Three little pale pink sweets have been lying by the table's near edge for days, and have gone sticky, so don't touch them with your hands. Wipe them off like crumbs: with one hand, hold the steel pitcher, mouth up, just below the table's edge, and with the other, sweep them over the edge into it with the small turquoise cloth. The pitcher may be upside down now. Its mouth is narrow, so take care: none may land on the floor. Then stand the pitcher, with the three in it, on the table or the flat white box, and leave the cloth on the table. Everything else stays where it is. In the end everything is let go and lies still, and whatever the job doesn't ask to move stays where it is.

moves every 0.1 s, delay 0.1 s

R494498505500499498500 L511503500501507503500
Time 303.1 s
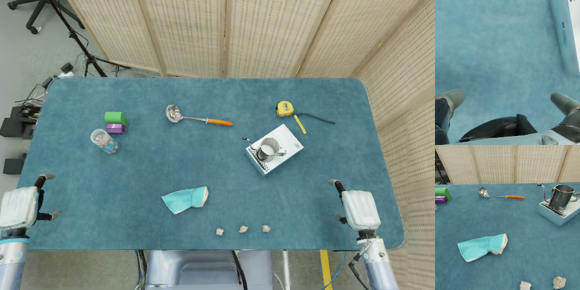C569 R594682279482594527479469593095e613598207 L383674281525588541484462591096e375596206

R487497510500499496500 L522505501502514506500
R483495513500499496500 L528507501502517507500
R483496512500499496500 L527507502503517507500
R483496512500499496500 L527507502503517507500
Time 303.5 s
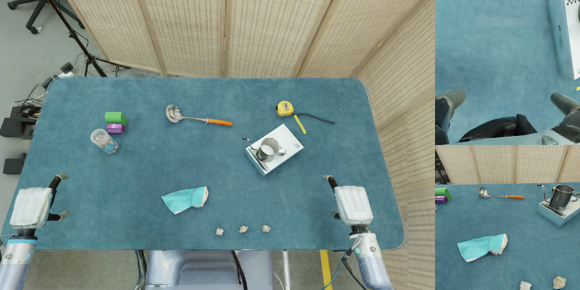C569 R590681282488596527475471592095e613598209 L391676282525589539505459591096e376599207

R483496512500499496500 L527507501502517507500
R483496513500498496500 L527506501502517507500
R483496513499498497500 L527507501503517508500
R483496512500499497500 L527507502503517508500
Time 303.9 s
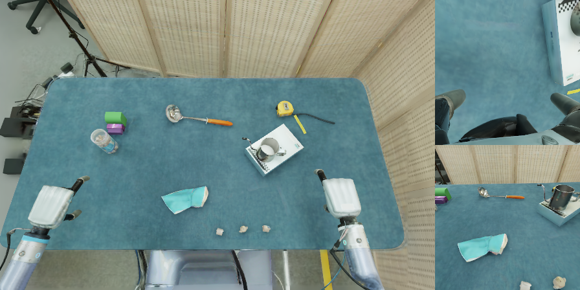C569 R584679287494596527471473592095e612599213 L401679282525590536528458587096e376602211

R483496512500499496500 L528507502502517507500
R483496512500499496500 L527506502502517507500
R483495513500499496500 L527507501502517507500
R483496512500499496500 L527507501502517508500
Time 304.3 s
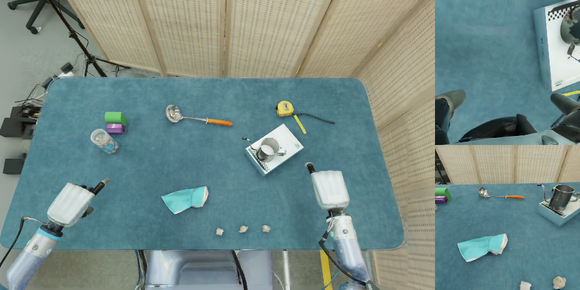C569 R577678292501597526467476591095e610601218 L413681283523592533555460573096e378604217

R482495512500499496500 L528507501502517508500
R482496512500499497500 L528507501503517507500
R482496513500498497500 L527508501503517507500
R483496512500498496500 L527508501502517507500
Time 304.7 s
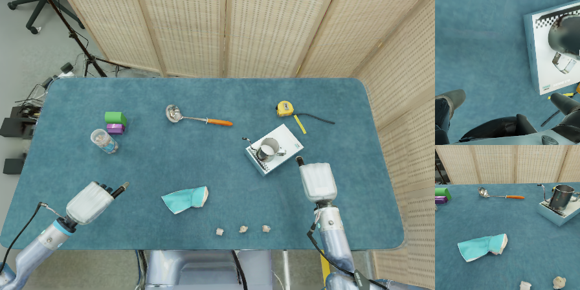C569 R571676297507596526464478591095e607603224 L424684283521593531575465556096e381604224

R483495512500499496500 L527507501502517507500
R483496512499499496500 L527507501502518508500
R482496512500499496500 L527507501502518508500
R482495512500499496500 L527507502503517507500
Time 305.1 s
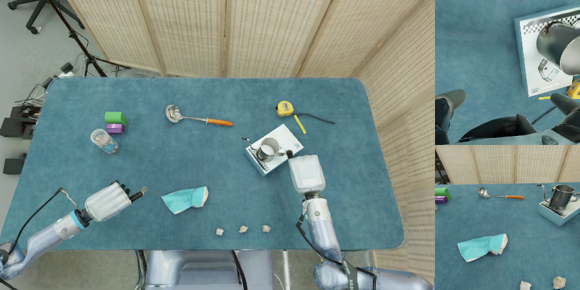C569 R565675302514596526461482590095e604604231 L435687283518594529590472534096e385604232

R482496511500498496500 L527507501502517507500
R483496512500498496500 L528507501502517508500
R483496512499499496500 L528506501503517508500
R483495513500499496500 L527507501503517507500
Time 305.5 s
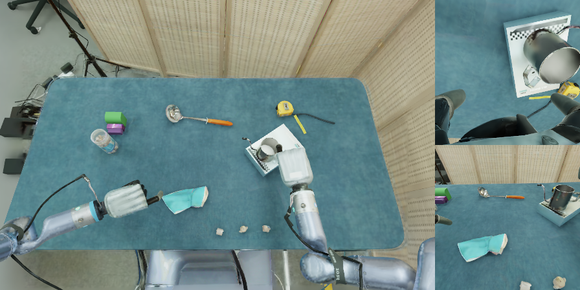C569 R558673306520594526457485589095e599605238 L446690284515595528598481511096e391603241

R483496512500499496500 L527507501502517507500
R484497512500499495500 L527507501502517508500
R483496512500498495500 L528507501503518508500
R483495512500498496500 L527507501503518508500
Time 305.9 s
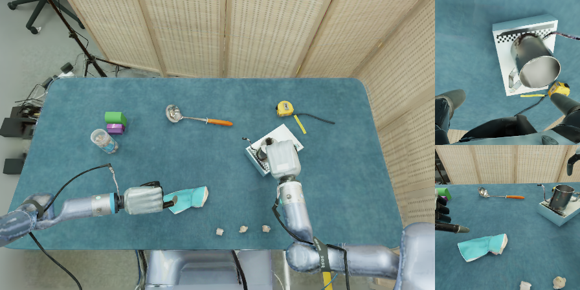C569 R552672311527593526455489588095e593605244 L457692284512595528599492486096e400601249

R484496511500499496500 L526507501502516507500
R490498507 L516504501501510504500
R491498506500500498500 L514504500502509504500
R492498507500500497500 L514505500502510505500
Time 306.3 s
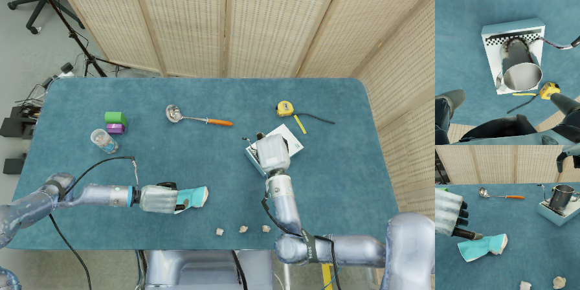C569 R547670315532591526453491588095e587605248 L466694285509596528595501467096e409601255

R490497506500499498500 L515504501501509504500
R493498505 L511503501501507503500
R493499505500499499500 L507501499501504501500
R493499504500499498500 L502501499
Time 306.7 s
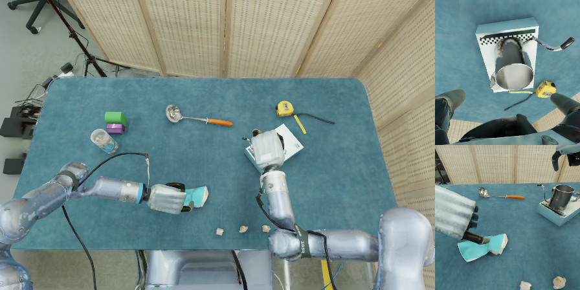C569 R544669317534590527452492587095e584605251 L471696285508595529590506458096e414601258

R494499504
R494499504500500498500
R494499504
R494499504499499499500
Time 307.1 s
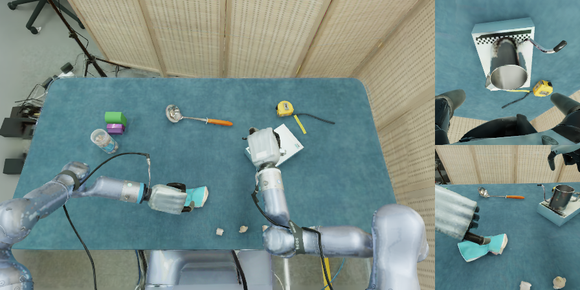C569 R541669319537589527451494587095e582605252 L471696285508595529590506457096e415601258

R497499503
R500499501
R501499501
hold
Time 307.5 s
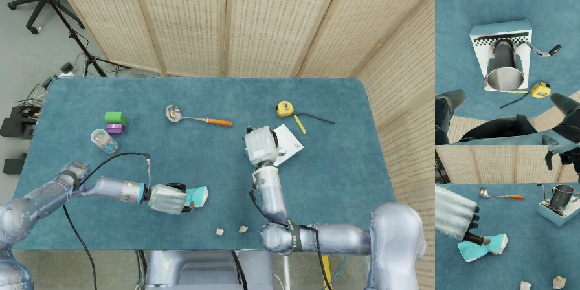C569 R540669319537589526450495587095e581604253 L471696285508595529590506457096e415601258

R505513502 L501512496500500500460
R509524504500499500500 L502522492500500500460
R510527501 L502523491499500500460
R507520502 L501518496500500500473
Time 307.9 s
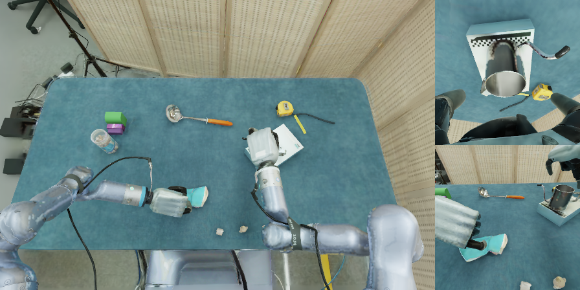C569 R543675320537589527450495586095e581607252 L471701283508595529590506457048e415606257

R505516502500499500500 L501514498500500500490
R504514502 L501511499
R504511501 L501508499
R502509501 L500507500
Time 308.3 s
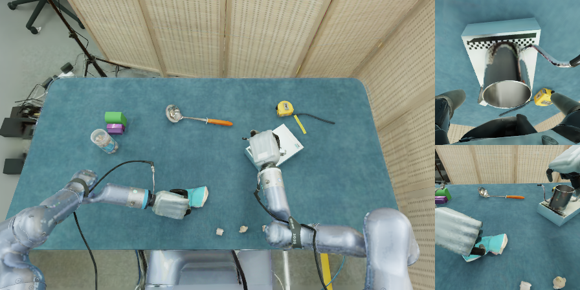C569 R545681322536589527449495586095e582610250 L472707282508595529590506457028e417612256

R502507501 L500507500
R502506501 L500507500
R502506501 L500507499
R502507501 L500507500
